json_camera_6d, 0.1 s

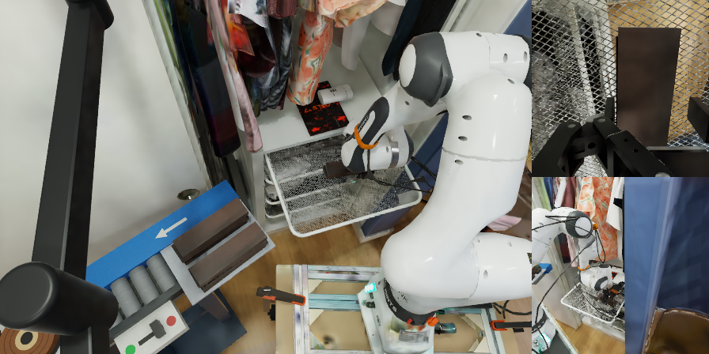R 320 -33 1242, -2 44 90, 15 89 -43, 68. Camera 968, 0 -45 -89
{"arm": {"position": [0.320, -0.033, 1.242], "rotation": [0.988, -0.132, 0.082, 0.154, 0.890, -0.429], "gripper": 0.068}}

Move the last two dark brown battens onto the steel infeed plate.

{"arm": {"position": [0.324, -0.032, 1.263], "rotation": [0.989, -0.129, 0.070, 0.147, 0.892, -0.427], "gripper": 0.068}}
